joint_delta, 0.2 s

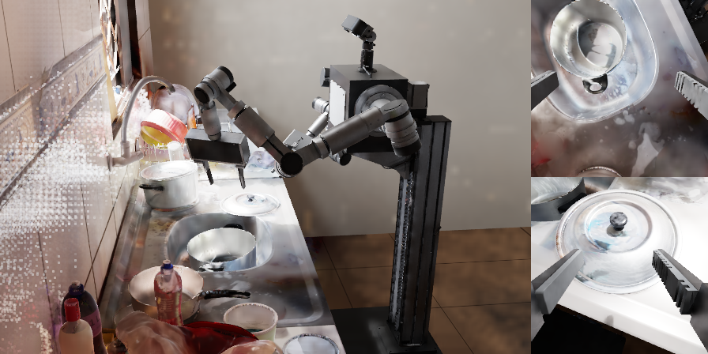R joints 97 -82 -116 -148 3 103 12, 262 -174 107, 69 25 -68, 34 -94 0, 55. L joints -156 -80 109 -72 -63 130 73, 466 302 253, -18 -38 -90, -90 43 0, 90. Camera 519 1838 828, -10 -93 -34, -99 10 0

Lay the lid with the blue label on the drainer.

R486503497497492488500501 L500500500500500500500502
